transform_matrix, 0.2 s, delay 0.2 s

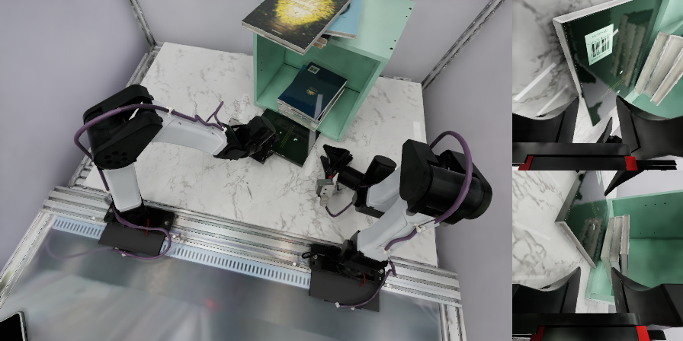R 313 -203 49, 48 85 -23, 29 9 95, 45. L 321 -36 31, 64 -21 -74, 68 -28 68, 55. Camera -93 -68 717, 41 9 -91, 21 -98 0
right matrix: -0.830 0.286 0.480 0.313 0.522 0.094 0.848 -0.203 0.197 0.954 -0.227 0.049; gripper: 0.045
left matrix: 0.345 0.683 0.644 0.321 0.938 -0.279 -0.207 -0.036 0.038 0.675 -0.736 0.031; gripper: 0.055

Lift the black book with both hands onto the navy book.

right matrix: -0.829 0.286 0.480 0.313 0.522 0.094 0.848 -0.203 0.198 0.954 -0.227 0.049; gripper: 0.044
left matrix: 0.326 0.657 0.680 0.330 0.945 -0.235 -0.226 -0.039 0.012 0.716 -0.698 0.058
